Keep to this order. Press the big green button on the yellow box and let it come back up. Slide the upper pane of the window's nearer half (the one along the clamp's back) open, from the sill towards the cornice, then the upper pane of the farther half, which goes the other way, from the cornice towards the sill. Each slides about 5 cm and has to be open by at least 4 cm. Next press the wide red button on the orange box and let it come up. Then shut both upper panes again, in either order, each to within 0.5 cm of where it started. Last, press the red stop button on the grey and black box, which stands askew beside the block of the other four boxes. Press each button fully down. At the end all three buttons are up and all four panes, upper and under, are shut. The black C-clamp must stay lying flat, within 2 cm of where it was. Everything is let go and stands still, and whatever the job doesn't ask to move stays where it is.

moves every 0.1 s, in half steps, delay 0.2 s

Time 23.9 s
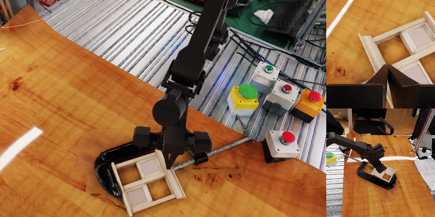C552 R515661325497583444400502508000

R477504506
hold
hold
hold
hold
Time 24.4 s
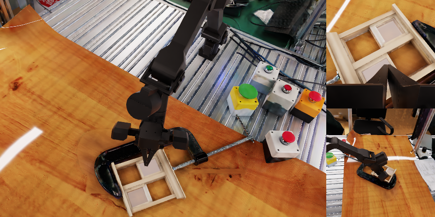C552 R508663327495581442401502512000

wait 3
R500504498
R502508500
R502510500
R502510500
R500510500
R502514500
R500510500
R502510500
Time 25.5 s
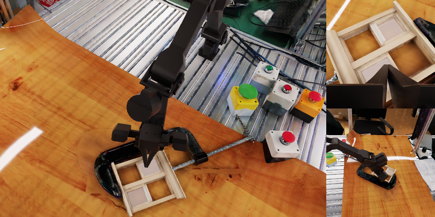C552 R508665326495581442401502511000

R500510500
R500510500
R502512502
R500510500
R500512502
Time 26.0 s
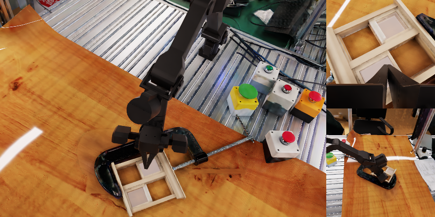C552 R508667326495581442401502511000

R500510500
R500508500
R500512500
R500500500
R500500500
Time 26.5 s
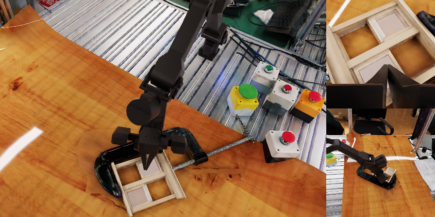C552 R507668326494581441401501512000

R502506500
R502506500
R492504497
R481504492
R475504488
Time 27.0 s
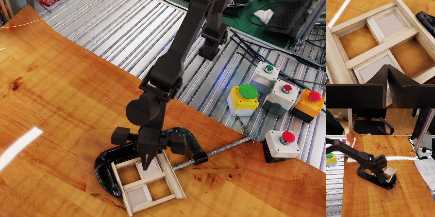C552 R507668326494581441401501512000

R473504489
R479506492
R481504492
R479504492
R479506492
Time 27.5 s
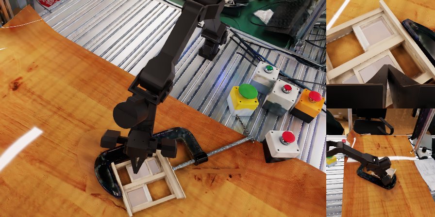C552 R500668323494581441401501512000

R481504492
R485504491
R485506493
R492504497
R494504497
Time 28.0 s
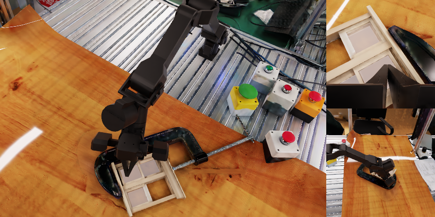C552 R496668321494581441401502512000

R492508497
R492480497
R496462502
R498468502
R498488500
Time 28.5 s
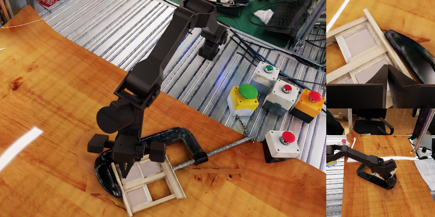C552 R494667320495581442401502511000

hold
R502504500
hold
hold
R520504474
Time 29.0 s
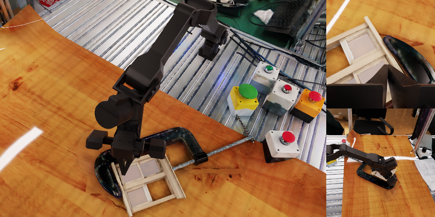C552 R494664320495581442401502511000

R563510423
R582512412
R549508451
R511502489
R492498503
hold
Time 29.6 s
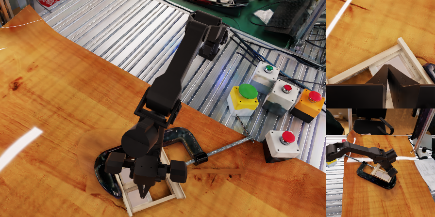C552 R506666307495581442401502511000

R504500500
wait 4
R500506500
R498508500
R498508500
R500508500
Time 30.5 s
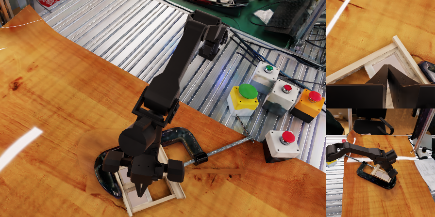C552 R505667308495582442401502511000

R498510500
R498508500
R498510500
R500508500
R500508500
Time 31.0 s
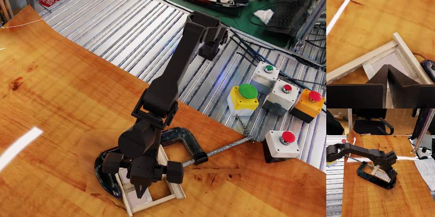C552 R505668308495582442401502511000

R500500500
R500500500
R502504500
R500504502
R511502505
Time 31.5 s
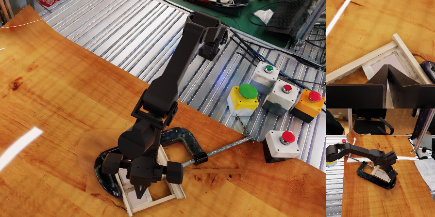C552 R504668307495581442401502511000

R523504510
R525504514
R529504513
R525504512
R525504510
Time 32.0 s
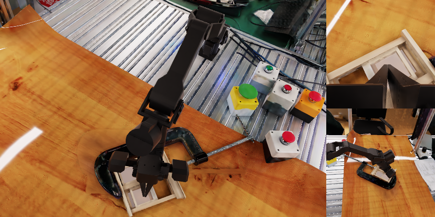C552 R509668309495581442401501511000

R525504512
R527506513
R529504513
R525504512
R519504508
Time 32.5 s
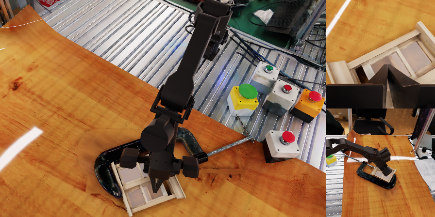C552 R516668312494581442401501511000

R509504507
R507480505
R506454503
R521440508502498500500
R533434513502496502500
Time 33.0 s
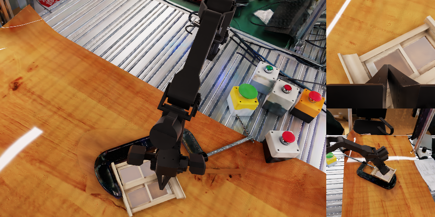C552 R518667314495582443401501511000

R542438516504494502500
R540438516504496502500
R523464510
R506486503
hold
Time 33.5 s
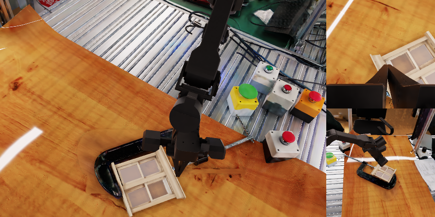C552 R527652316496583445400500507000

hold
hold
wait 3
R520498500502496498500
R575500505510490497500
R648498513520480496500
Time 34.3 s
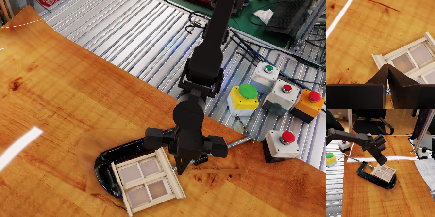C552 R527651316496583445400500507000

R705494536528472495500
R729490564532466499500
R730486592535464505500
R708484610533464509500
R668482616529468511500
